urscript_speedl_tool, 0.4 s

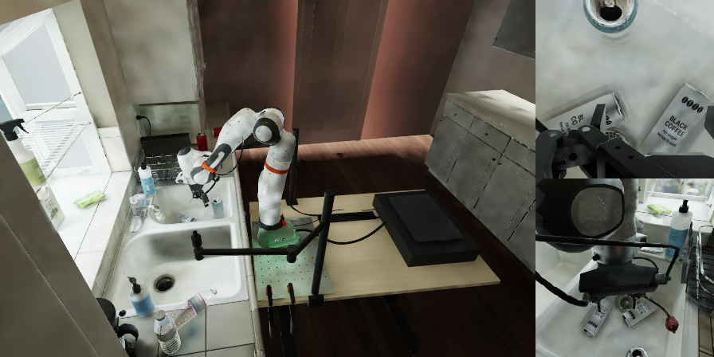R -356 1093 1278, 11 99 8, 62 0 -78, 88. Camera 1090, 0 59 81, 100 0 0

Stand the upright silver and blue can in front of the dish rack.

speedl(in_tool([0.100, -0.035, 0.069, 0.07, 0.16, -0.40]), a=5)
rq_move(0)
